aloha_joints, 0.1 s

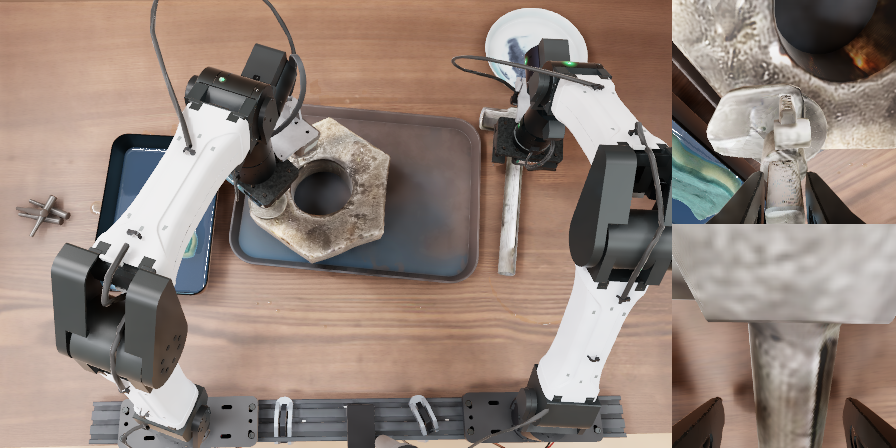R joints -3 127 93 -56 1 6, 412 -274 20, -2 0 -100, -16 -99 0, 56. L joints -20 104 89 -75 0 21, 319 137 151, -1 1 -100, -66 -75 0, 21. Camera 28 40 913, 30 -1 -95, -2 -100 1
[-0.351, 1.823, 1.554, -1.310, -0.008, 0.372, 0.22, -0.059, 2.223, 1.617, -0.982, 0.011, 0.097, 0.59]

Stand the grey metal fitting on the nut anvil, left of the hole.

[-0.357, 1.840, 1.560, -1.305, -0.012, 0.357, 0.00, -0.059, 2.223, 1.617, -0.982, 0.011, 0.097, 0.59]
